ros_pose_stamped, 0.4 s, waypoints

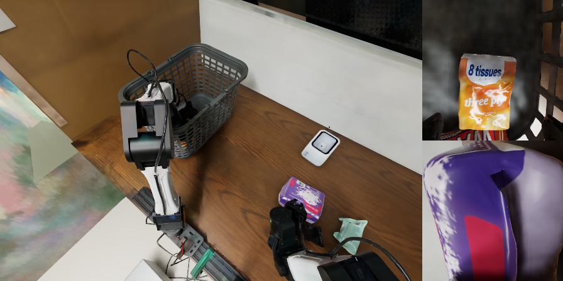R 321 -24 57, 93 2 -36, -36 -2 -93, 30. L 262 455 99, 13 -16 -98, -12 -98 15, 75. Camera -30 69 755, 44 36 -83, 63 -78 0
right_pose: {position: {x: 0.3206, y: -0.0239, z: 0.0572}, orientation: {x: -0.591, y: 0.574, z: -0.399, w: 0.404}}
right_gripper: {position: 0.0304}
left_pose: {position: {x: 0.2620, y: 0.4548, z: 0.0993}, orientation: {x: 0.993, y: -0.055, z: 0.070, w: 0.078}}
left_gripper: {position: 0.0753}

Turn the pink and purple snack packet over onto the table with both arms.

right_pose: {position: {x: 0.3075, y: -0.0256, z: 0.0549}, orientation: {x: -0.643, y: 0.548, z: -0.367, w: 0.390}}
right_gripper: {position: 0.0748}
left_pose: {position: {x: 0.2683, y: 0.4547, z: 0.0665}, orientation: {x: 0.993, y: -0.067, z: 0.022, w: 0.099}}
left_gripper: {position: 0.0763}
